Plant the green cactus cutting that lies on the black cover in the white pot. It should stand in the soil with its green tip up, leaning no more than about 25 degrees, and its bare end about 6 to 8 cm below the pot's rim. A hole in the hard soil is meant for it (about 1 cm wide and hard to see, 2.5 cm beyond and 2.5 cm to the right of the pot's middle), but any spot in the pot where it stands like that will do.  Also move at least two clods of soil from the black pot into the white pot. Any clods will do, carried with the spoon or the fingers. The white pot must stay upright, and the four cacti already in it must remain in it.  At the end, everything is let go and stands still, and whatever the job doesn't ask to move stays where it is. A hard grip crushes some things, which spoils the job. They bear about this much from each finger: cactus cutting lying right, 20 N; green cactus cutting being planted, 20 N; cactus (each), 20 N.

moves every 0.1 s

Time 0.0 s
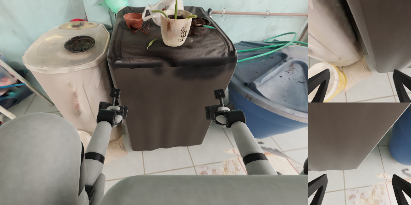C545 R582652388511564576598480502089e576601269 L447650388487563577597523498089e455601268

R494486495496494500460 L506478494502507497500 B500500501
R488472490492487500460 L512454488504513494500
R486462490492483499460 L514442484505517493500
R488462491492484498471 L510445483505517493500
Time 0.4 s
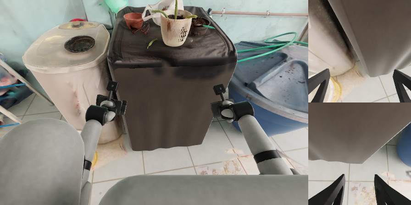C545 R578642384498572570596483520035e584598268 L452632384506558582597516482089e448600260

R486465490491484499487 L512448482504517492500
R486464490491484499500 L514450481503517492500
R488463491491484499500 L515449483504518493500
R488463491491484499500 L515448483504518493500
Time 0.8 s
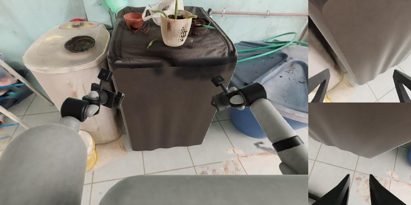C545 R571629379483580557590489543026e595589272 L457611378531550581591507460089e438597254

R487461490491484498500 L515449483504517493500
R487459489491484497500 L515449483504517493500
R485455488490485497500 L516449483504518492500
R485452487489487496500 L515448482504518492500
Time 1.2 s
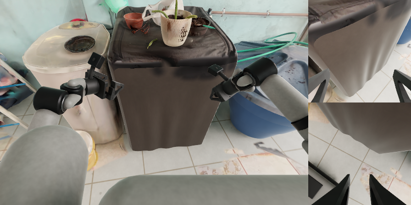C545 R564614374473588539578496562026e604573280 L462591371554541573580501440089e432593252

R483446486489489494500 L516447483505518493500
R483443486489490493500 L516445484506518493500e486485507
R483442487490493492500 L516443483506518492500e486483510
R485443488490496491500 L515442483506517493500
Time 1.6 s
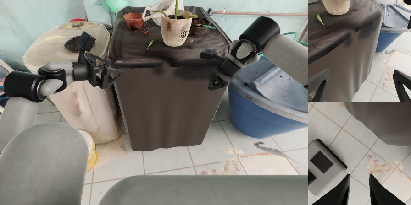C545 R556595366477595519569502572026e604549290 L468570364575529560563498422089e428588255

R483443488490499490500 L514441484505517493500
R484439491492501487500 L514441484505518493500
R482434493494501486500 L512441483505517493500
R479434492494501487500 L513441482505517493500
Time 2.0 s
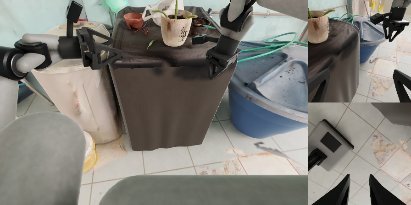C545 R550576359493600501571504571026e593515296 L474547358589517542543499410089e425582261

R481448494496500491500 L508463489503510495500
R486464497498499494500 L502485497501503498500
R492481496498500495500 Le496496497
R497489496498501495500 Le495496496
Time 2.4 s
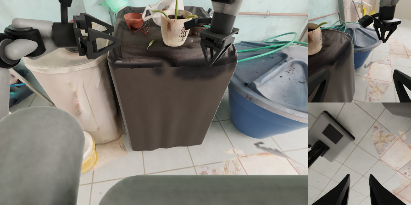C545 R545563357500600496571503570026e579498294 L475540356592514537537500407089e424579265

R496488497499500496500
R496488499499500497500e478481491
R498491499e478482490
R497490499500500498500
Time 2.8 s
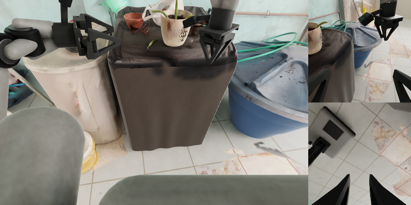C545 R544560356503600494572502569026e572493291 L475540356592515537537500407089e423578264

R495488499500499498500
R497491498499499497500
R500495500
R501497501e491494496 Le497497497
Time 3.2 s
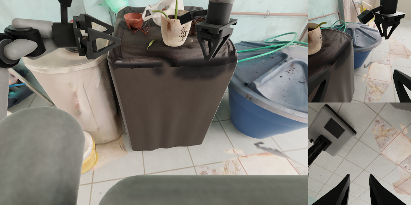C545 R542558355504600492571503570026e568490290 L475540356592514537537500407089e423578264

R502499501e494496496 Le497497497
R502499501
R501498502
R501498502
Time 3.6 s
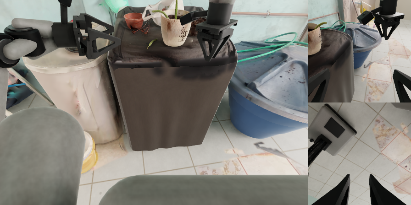C545 R542558355504600492571503570026e567489289 L475540356592514536537500407089e423578264

R501499501
hold
hold
hold
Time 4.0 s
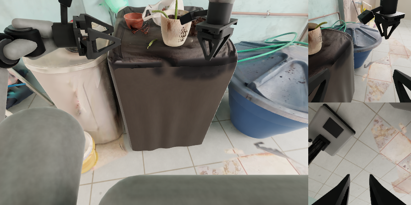C545 R543558355505600493571501570026e566489289 L475540356592514537537500407089e422578264

hold
B504503500
B509505500
B513508500
B516510500
B516510500
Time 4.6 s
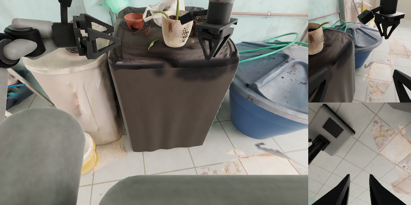C546 R538557353505600493572501570026e562488286 L471539354592514536537500407089e418577262

B516510500
B516510500
B516510500
B516510500
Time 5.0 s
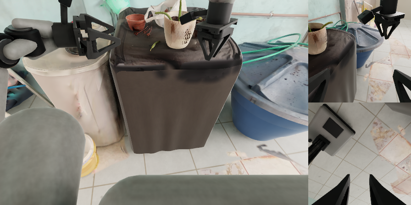C546 R540558354505600493571501570026e564489288 L473540356592514536537500407089e420578263

B516510500
B517510500
B517511500
B517511500
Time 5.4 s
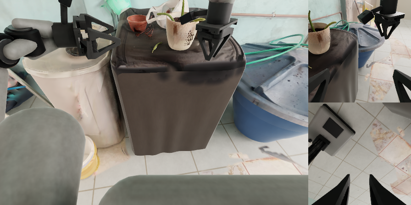C545 R541564352505600493572501570026e565495286 L474546354592514536536500407089e421584262

B517511500
B516510500
B516510500
B516510500
